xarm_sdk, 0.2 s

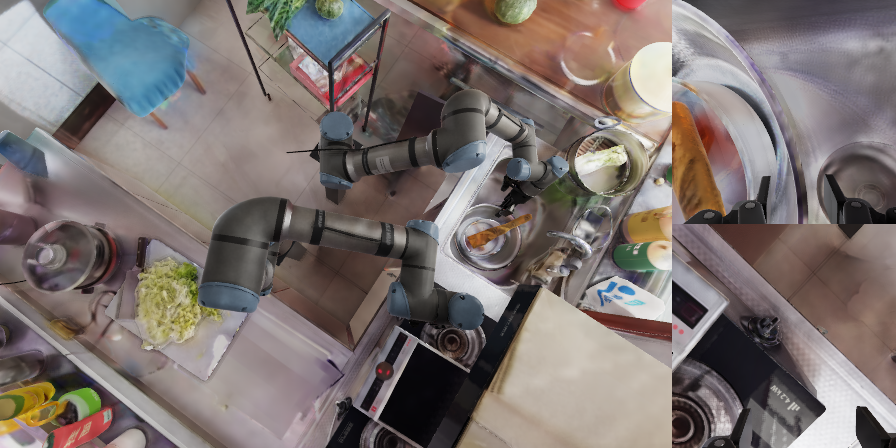R 551 -113 912, 0 0 -100, -70 71 0, 72. L 722 422 561, 1 -42 -91, -3 91 -42, 40. Camera 281 -199 1888, -9 13 -99, 83 56 0
right.set_servo_cartesian([550.6, -112.7, 912.1, -179.9, 0.0, -135.4])
right.set_gripper_position(701)
left.set_servo_cartesian([722.1, 421.7, 561.1, -154.9, -0.2, -178.2])
left.set_gripper_position(385)

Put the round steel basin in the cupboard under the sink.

right.set_servo_cartesian([550.8, -112.9, 912.2, -179.9, 0.0, -135.3])
right.set_gripper_position(702)
left.set_servo_cartesian([721.6, 419.6, 558.7, -154.9, -0.1, -178.2])
left.set_gripper_position(0)
